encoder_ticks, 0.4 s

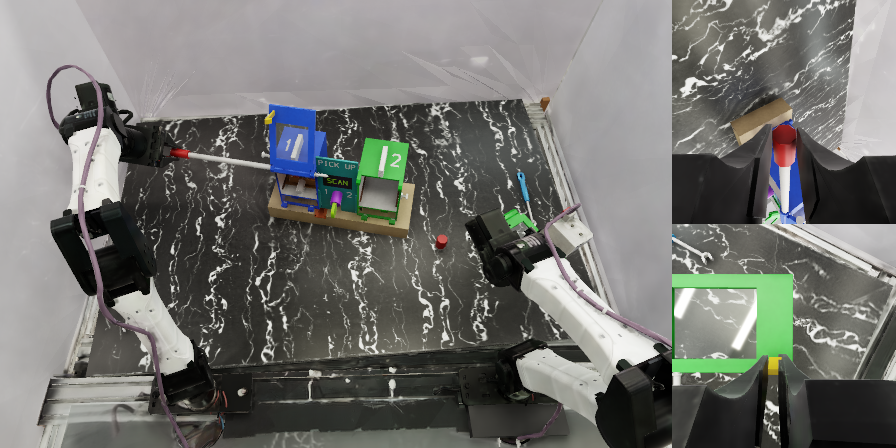R joints 20 59 40 -58 55 75, 200 -359 138, 40 -73 -56, -88 -48 -1, 9. L joints 18 112 105 -53 15 -63, 469 381 197, 54 -10 -84, 81 -19 55, 18. Camera -184 18 967, 51 1 -86, -2 -100 -3
2273,2715,2501,1385,2672,2899,9,2255,3322,3240,1443,2223,1326,18

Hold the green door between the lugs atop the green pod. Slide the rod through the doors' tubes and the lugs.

2430,2661,2545,1318,2752,2759,0,2222,3286,3188,1462,2219,1297,4
